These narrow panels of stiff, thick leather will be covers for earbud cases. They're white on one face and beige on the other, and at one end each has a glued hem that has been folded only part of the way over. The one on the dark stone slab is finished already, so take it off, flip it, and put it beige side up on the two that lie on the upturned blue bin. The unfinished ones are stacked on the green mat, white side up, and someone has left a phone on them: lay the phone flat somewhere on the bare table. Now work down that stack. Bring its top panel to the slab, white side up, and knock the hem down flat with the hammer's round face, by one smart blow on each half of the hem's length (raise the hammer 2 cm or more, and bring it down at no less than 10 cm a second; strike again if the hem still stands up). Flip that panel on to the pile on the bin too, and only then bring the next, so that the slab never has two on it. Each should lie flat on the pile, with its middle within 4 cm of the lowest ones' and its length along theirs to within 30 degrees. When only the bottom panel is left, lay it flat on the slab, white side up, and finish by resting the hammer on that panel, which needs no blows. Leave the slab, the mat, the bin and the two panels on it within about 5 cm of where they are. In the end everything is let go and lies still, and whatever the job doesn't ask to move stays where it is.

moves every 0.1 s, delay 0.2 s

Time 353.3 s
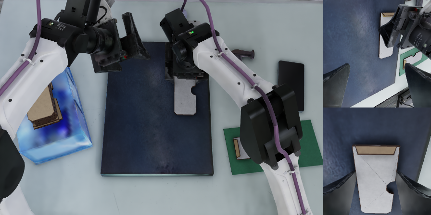C567 R511711366501595532600500499062 L476679359550577541583445503084

R501498500
R500498501
R500498501
hold
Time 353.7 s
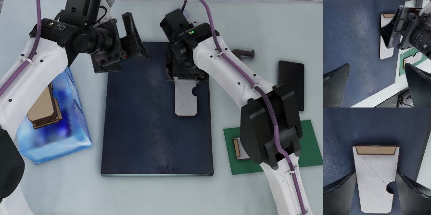C567 R511711365501595530600499499062 L476679359550577541583445503084

hold
hold
R500500501500499500523
R500500501500499500523
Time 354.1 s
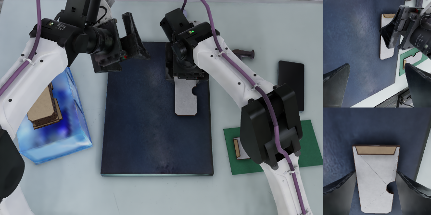C567 R511711365501595531600499499062 L476679359550577541583445503084

R500501500500499500519
hold
R501502499
R501502499
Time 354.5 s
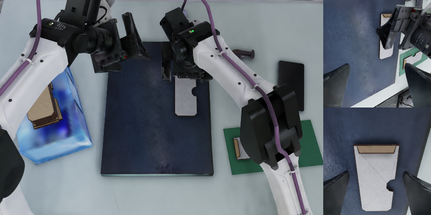C567 R511710366501595531600499499083 L476679359550577541583445503084

R501497499
R500492499
R507483499
R513475500500499501500
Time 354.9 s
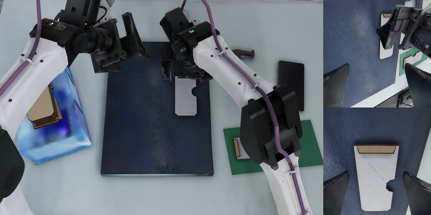C567 R511710366501595531600499500083 L476679359550577541583445503084

R527476500500498501486
R538477501501496502486
R540478501501496502490
R540483502502495502500
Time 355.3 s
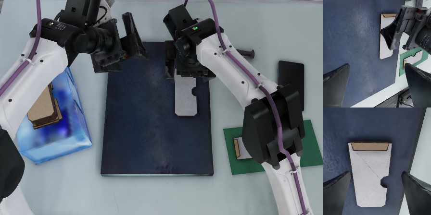C567 R515708365502596529600498502075 L476679359550577541583445503084

R537489504503494503500
R538496501502493503500
R539496501502492503500
R538493505503492503500
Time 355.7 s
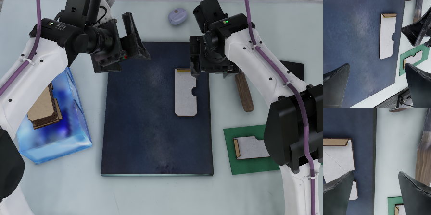C567 R530704365501596529600498503070 L476679359550577541583445503084

R534492506503493503500
R524492505503493503500
R517496502503493503500
R513499501502494503500
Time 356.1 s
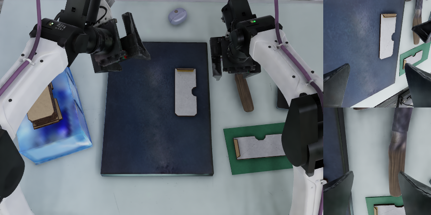C567 R543705366499596529600498507070 L476679359550577541583445503084

R510500500502495503500
R508499502503496503500
R508498502503497503500
R507497502503498503500
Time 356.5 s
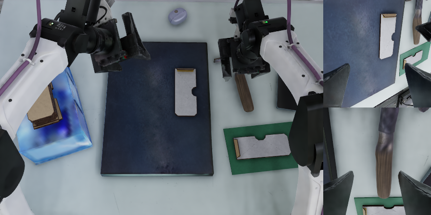C567 R549706366498596528599499512070 L476679359550577541583445503084

R504497503503498503500
R501499502503498502500
R500501501502499502500
R499500500502499502500
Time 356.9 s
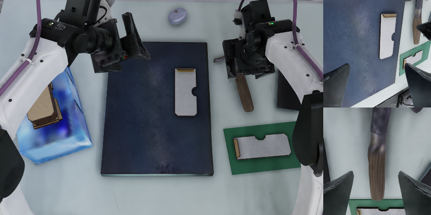C567 R551707366497596528599499513070 L476679359550577541583445503084

R498498501502499503500
R498497501502500503500
R498496501502500503500
R498496500502500502500
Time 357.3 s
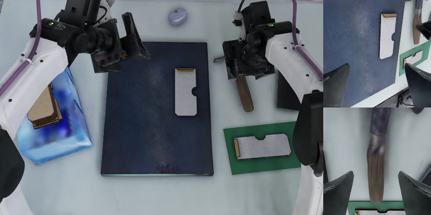C567 R552708366497596529599499514070 L476679359550577541583445503084

R498496500
R499496500
R499496501
R499497501
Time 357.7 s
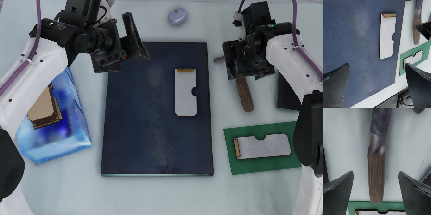C567 R551708366496596529599500514070 L476679359550577541583445503084

hold
hold
hold
hold
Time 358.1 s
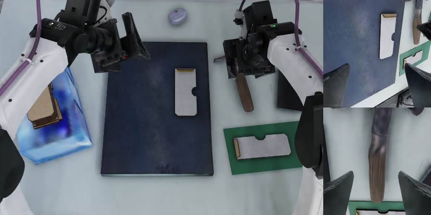C567 R551707366495595531599501514070 L476679359550577541583445503084

R500508499
R501515499
R501520499
R501521501
R500518503
R500517504
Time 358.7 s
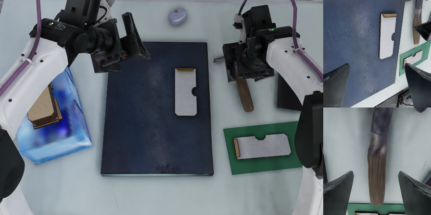C567 R551710365495595530599501514070 L476679359550577541583445503084

R501516503499499500500
R501517502
R501520500
R501523499
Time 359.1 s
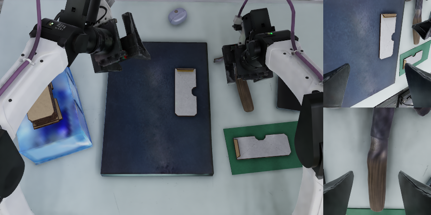C567 R551712366494595532599501514070 L476679359550577541583445503084

R501524498497499499500
R501522498497499499500
R501520499497499499500
R501519498496499499500
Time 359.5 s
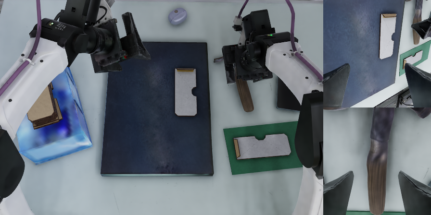C567 R551713366494594533599501514070 L476679359550577541583445503084

R501518498496499499500
R501518497496499499500
R502518497496499499500
R501516497496500499500
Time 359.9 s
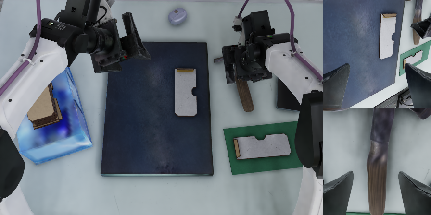C567 R551714367494594534599501514070 L476679359550577541583445503084

R501511498
R501503500
hold
hold
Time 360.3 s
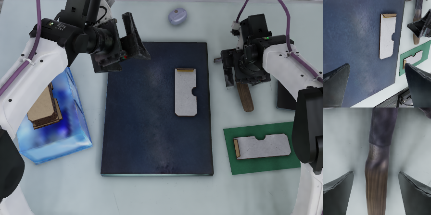C567 R551718366494595530599501515070 L476679359550577541583445503084

R501500500500500500460
R500500500500500500460
R500501500500500500460
R499501500500500500486
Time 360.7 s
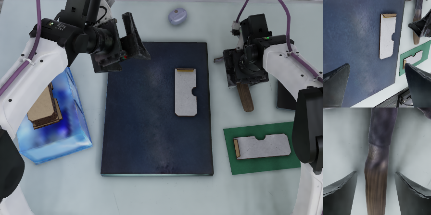C567 R552718366494595530599501515045 L476679359550577541583445503084

R499501500500500500487
R499501500500500500487
R499501500500500500487
hold
R500495500
R501490500
R501477500500500501490
R501464499501501502490
R496455499503503507490
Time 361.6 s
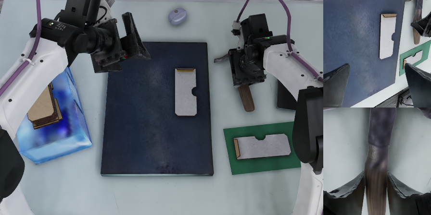C567 R552718366495595530599501515031 L476679359550577541583445503084

R492448502507505512490
R486442504512508518490
R481437504516510522490
R476436503518511526490
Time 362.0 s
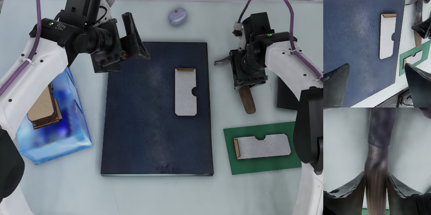C567 R551716363491596525599506513031 L476679359550577541583445503084

R473439505519511528490
R471442508518510530490
R470444509518509531490
R470443509517508532490
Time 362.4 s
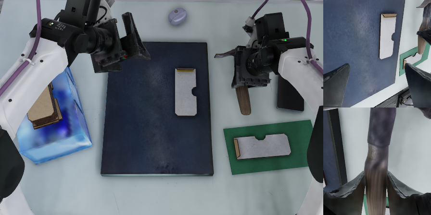C567 R547706359476591534597524504031 L476679359550577541583445503084

R469441509517507533490
R467439510517505534490
R467437510517503534490
R466438508517501535490
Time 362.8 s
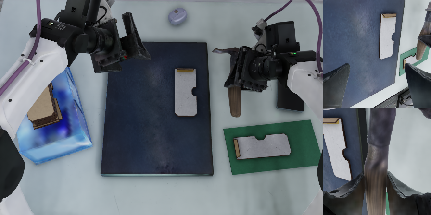C567 R541701357459581541588547496031 L476679359550577541583445503084

R466438506516499535490
R465438504516497535490
R465437504515495535490
R465437503515492535490
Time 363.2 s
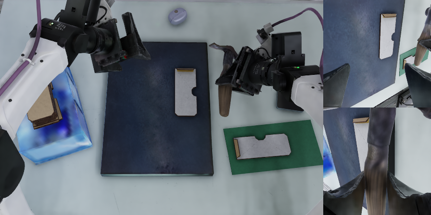C567 R533696356441566546572569493031 L476679359550577541583445503084

R465437501515490534490
R464440498514487533490
R464446494512485532490
R463453491509482531490
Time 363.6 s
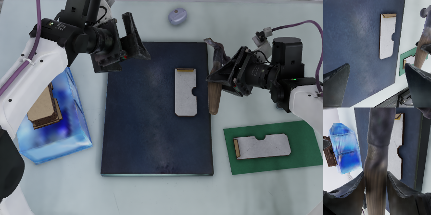C567 R526690355425546547550587494031 L476679359550577541583445503084

R462460487507479529490
R462463484507477526490
R464463482507476524490
R471467483508478520490
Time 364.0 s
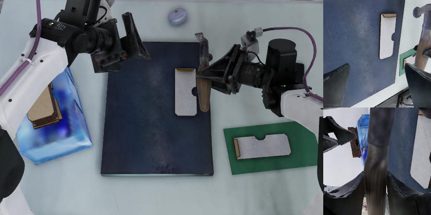C567 R517686355411525539526597497031 L476679359550577541583445503084

R477471486510481516490
R486476491512486512490
R491477495514491508490
R495477498514493506490
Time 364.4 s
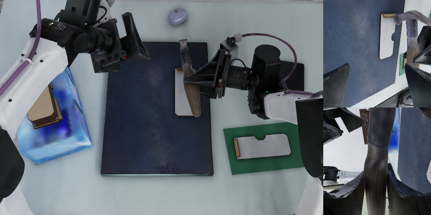C567 R509687351403511523510599494031 L476679359550577541583445503084

R495479499514495505490
R496482499513495504490
R496485500512496503490
R496485499512496503490
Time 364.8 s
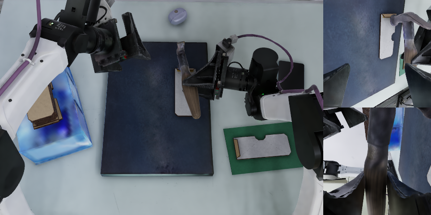C567 R508688350402507520506600496031 L476679359550577541583445503084

R496485500512497503490
R496485500512497503490
R496484500511497503490
R496481499511497503490
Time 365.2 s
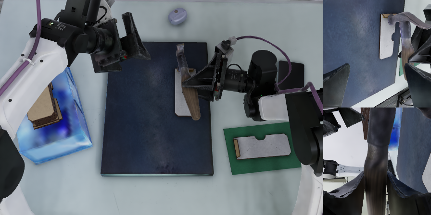C567 R508690350402506520506600497031 L476679359550577541583445503084

R496479499511497503490
R496479499511497502490
R496479499510497502490
R496480499510497502490
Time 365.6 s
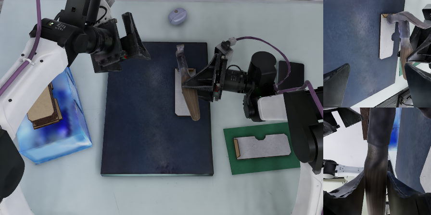C567 R508691351402506520505600497031 L476679359550577541583445503084

R496480499510497502490
R497481500509498502490
R498484501507499501490
R500487501505500501490
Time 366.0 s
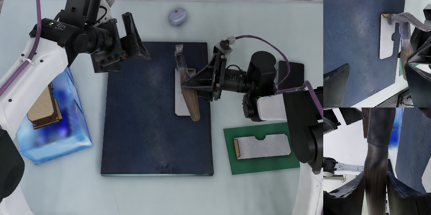C567 R507690350402504518504600501031 L476679359550577541583445503084

R501490501503500501490
R501493501
R501497501
R501500501
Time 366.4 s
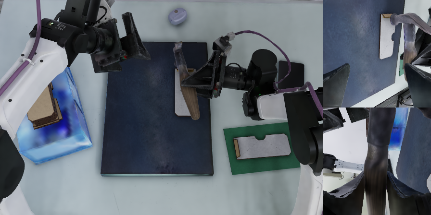C567 R507687350401502517503600506031 L476679359550577541583445503084

hold
hold
hold
hold
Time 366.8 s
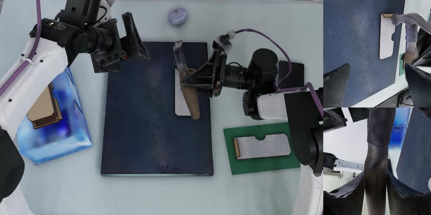C567 R507686350401502516503600507031 L476679359550577541583445503084

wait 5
R500516501
R501531501
R501533500
R501547500
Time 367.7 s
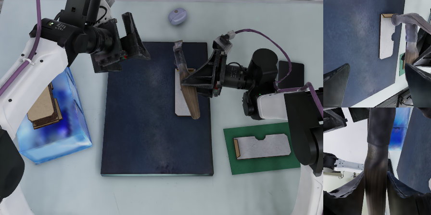C567 R507686350401501516503600508031 L476679359550577541583444503084

R500554499497500499490
R500553499
R500520499
R500487499
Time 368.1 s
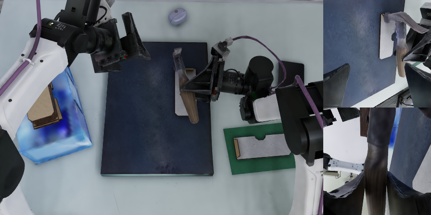C567 R507695350401501516503600508031 L476679359550577541583444503084

R518467498497501499490
R536454497497501499490
R534465497
R525487497497500499490
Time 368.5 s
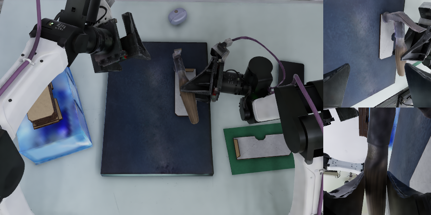C567 R508692350401501516502600508031 L476679359550577541583444503084

R507525493494498499490
R497552489491496498490
R496552490492496499490
R496559491493498499490
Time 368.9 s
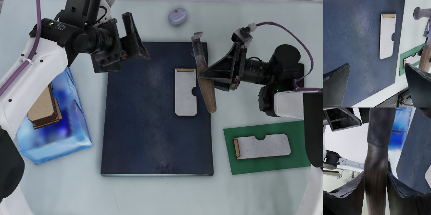C567 R517682352402500520502599513031 L476679359550577541583444503084

R497559491496498499490
R497555491
R497524491
R497489492
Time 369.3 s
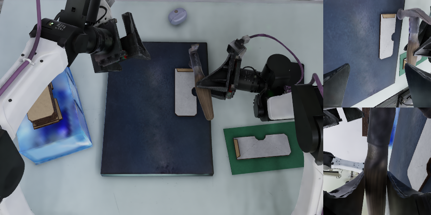C567 R517695352402501519503600508031 L476679359550577541583444503084

R497467493497498499490
R497454493
R500466496499502497490
R504488497498506495490
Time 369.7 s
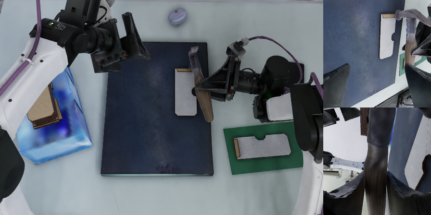C567 R517692352402501519503600508031 L476679359550577541583444503084

R511509502496512491490
R518520507495518487490
R522521510496521483490
R526518513499521479490
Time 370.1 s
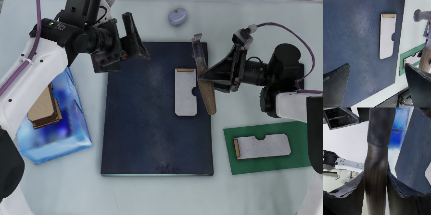C567 R517681351403503523506599512031 L476679359550577541583444503084

R526519512500519476490
R525524509499517474490
R524528508497514472490
R524528509497512471490
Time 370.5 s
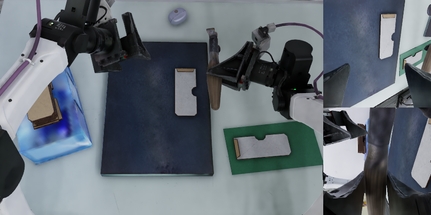C567 R524681355412519543525596511031 L476679359550577541583444503084

R524525510498509470490
R524523509498506469490
R524523507497504469490
R524523505497502468490
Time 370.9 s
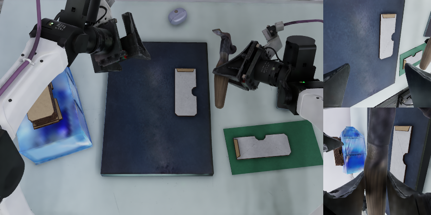C567 R531686359425541553550587504031 L476679359550577541583444503084

R522525503496499468490
R520527501494497468490
R518529501493495468490
R519535501491494469490
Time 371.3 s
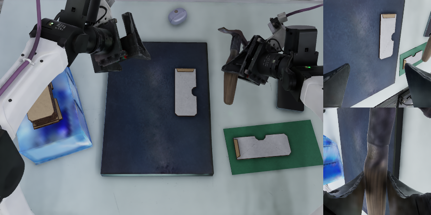C567 R538688362443560556572569500031 L476679359550577541583444503084

R520543500488493469490
R520546498486493469490
R521544497486492469490
R520540497486490469490
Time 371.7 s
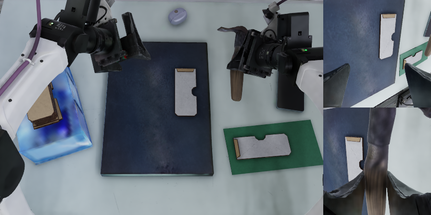C567 R543691365459575552588547501031 L476679359550577541583444503084

R520538497486489469490
R521537497486488470490
R519541494486489473490
R518543491486490476490
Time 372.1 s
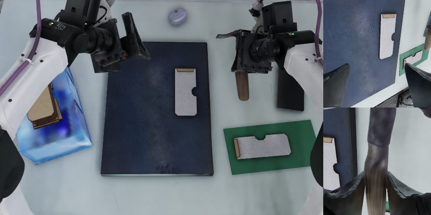C567 R547698368477587544597523505031 L476679359550577541583444503084

R514536489488493483490
R510534490490495488490
R506530491493497492490
R504530493494498494490
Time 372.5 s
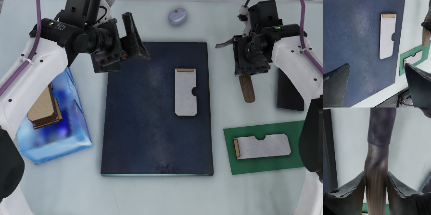C567 R551705368490593536599506511031 L476679359550577541583444503084

R503532493494498495490
R502535492493498496490
R502537490493498496490
R502537489493498496490
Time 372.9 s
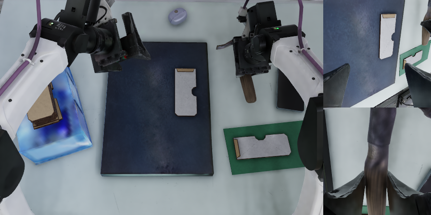C567 R551707369492593536599504512031 L476679359550577541583444503084

R502536489493498496490
R502533490493498496490
R502530490493498496490
R502528489493499496490
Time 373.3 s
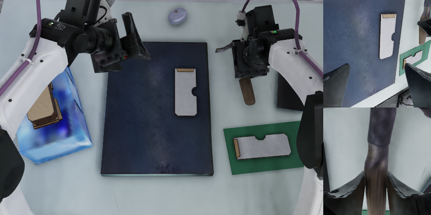C567 R551710368492593536599503512031 L476679359550577541583444503084

R502527488493499496490
R502527488493499496490
R502526488493499496490
R502524488493499497490
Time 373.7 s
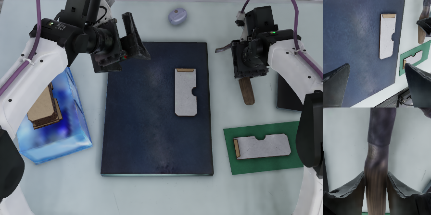C567 R551711369493593536599503512031 L476679359550577541583444503084

R501516491495499498490
R501505496
R501498499
R501498499
